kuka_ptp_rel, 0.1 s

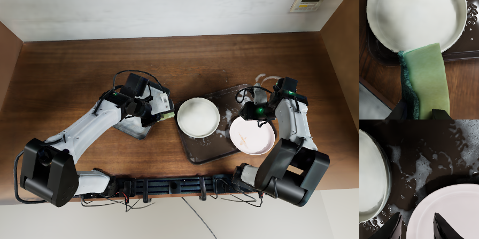R joints -25 79 51 -54 -26 -20, 259 -285 105, 30 35 -89, 4 -94 -35, 29. L joints -26 83 55 -39 27 49, 252 39 124, 10 -55 -83, -98 -19 1, 18. Camera -44 -24 843, 36 -1 -93, -4 -100 -1

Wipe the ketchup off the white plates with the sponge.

R: PTP_REL {A1 -3.02, A2 0.30, A3 1.18, A4 -2.36, A5 0.56, A6 -1.53}
R: GRIP(28.9)
L: GRIP(11.4)
